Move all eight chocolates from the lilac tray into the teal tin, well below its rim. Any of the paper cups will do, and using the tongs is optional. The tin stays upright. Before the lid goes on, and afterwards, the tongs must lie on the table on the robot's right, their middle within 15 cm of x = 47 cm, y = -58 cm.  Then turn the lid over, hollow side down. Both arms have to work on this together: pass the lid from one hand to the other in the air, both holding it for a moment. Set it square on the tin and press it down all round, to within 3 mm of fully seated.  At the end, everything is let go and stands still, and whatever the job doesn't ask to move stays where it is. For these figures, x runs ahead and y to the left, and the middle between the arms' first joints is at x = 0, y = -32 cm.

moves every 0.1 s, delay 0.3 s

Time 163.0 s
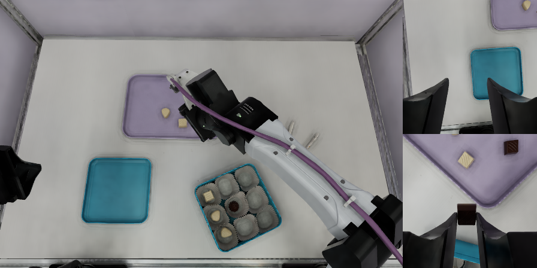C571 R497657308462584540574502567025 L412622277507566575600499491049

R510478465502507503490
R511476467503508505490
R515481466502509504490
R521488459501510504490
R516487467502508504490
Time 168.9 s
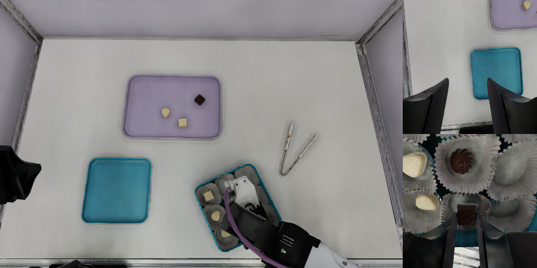C571 R528681246486594530591500541025 L412622277507566575600499491049

R494494504
R495495503
R498498502
hold
R503496499501501501500
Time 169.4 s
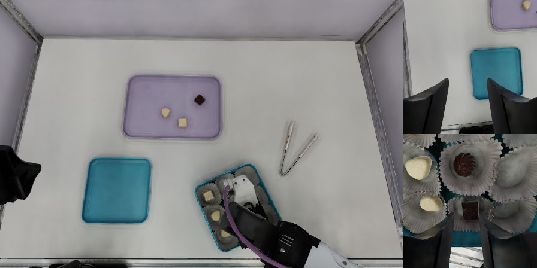C571 R526680247485594531591501541033 L412622277507566575600499491049

R503491499502501503500
R503482499505501508500
R503474499507500512500
R504469498509500515500
R507470496510500515500
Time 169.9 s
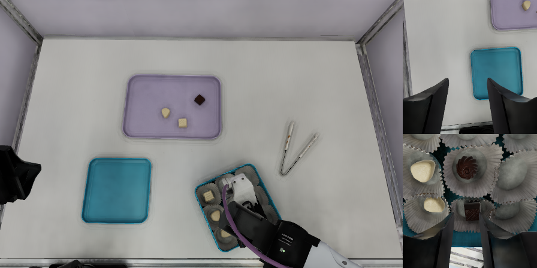C571 R525679248483593532591502541033 L412622277507566575600499491049

R506468498510501515500
R503464502510502515500
R489463518507504509500
R476464533504507503500
R468468541503508500500
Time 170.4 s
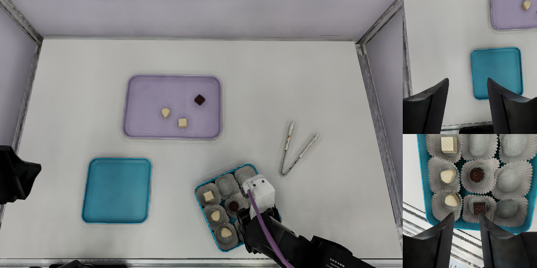C571 R524663249463581545589518542033 L412622277507566575600499491049

R470481542501508497500
R477489537501507497500
R484485527502506500500
R483485530503506501504
R483491531502506500500
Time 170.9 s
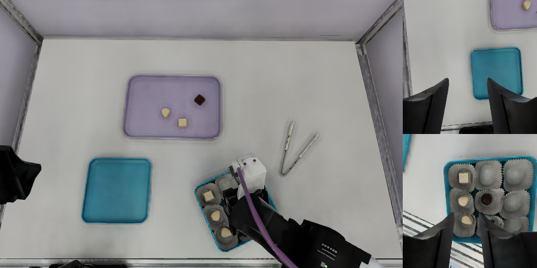C571 R514652260464578551591518537033 L412622277507566575600499491049

R480494537501507499500
R484496531501506499500
R484497531501506499500
R484498532501506499500
R480498539502506499500
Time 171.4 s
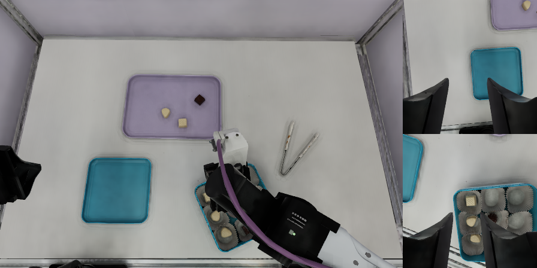C571 R505648272468577555594517531036 L412622277507566575600499491049

R486501532501505499500
R488505532501505498500
R487505534501506499500
R483505541502507499500
R488507532501506498500
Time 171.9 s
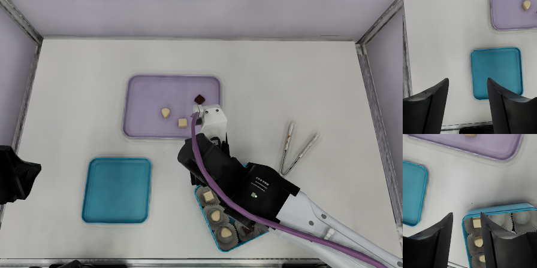C571 R497649284473577557596515525036 L412622277507566575600499491049

R491511531501506498505
R491512532501506498505
R489512539502506499500
R493512533501506498500
R495517532500506498500
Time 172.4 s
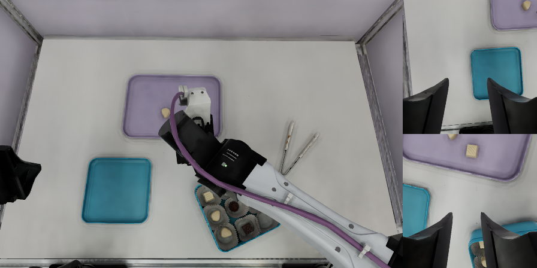C571 R490652297478577560597513520039 L412622277507566575600499491049

R495518532501506498500
R492519537501506499500
R496518530501505498500
R498523528500505498500
R501523524500505497500
